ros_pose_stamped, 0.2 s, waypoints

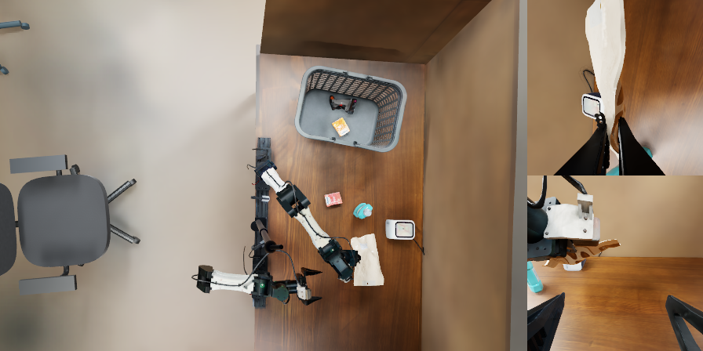R 248 -247 185, 100 7 -6, 7 -100 -3, 104. L 414 -127 187, 75 -15 -64, -66 -9 -75, 12. Camera -56 186 2009, 3 2 -100, 100 3 3
right_pose: {position: {x: 0.2483, y: -0.2466, z: 0.1851}, orientation: {x: -0.728, y: -0.016, z: -0.685, w: 0.034}}
right_gripper: {position: 0.1041}
left_pose: {position: {x: 0.4139, y: -0.1267, z: 0.1872}, orientation: {x: -0.649, y: 0.633, z: -0.354, w: 0.231}}
left_gripper: {position: 0.0123}

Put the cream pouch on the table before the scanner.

right_pose: {position: {x: 0.2483, y: -0.2465, z: 0.1853}, orientation: {x: -0.728, y: -0.016, z: -0.685, w: 0.034}}
left_pose: {position: {x: 0.4026, y: -0.1196, z: 0.1167}, orientation: {x: -0.606, y: 0.664, z: -0.334, w: 0.281}}
left_gripper: {position: 0.0094}
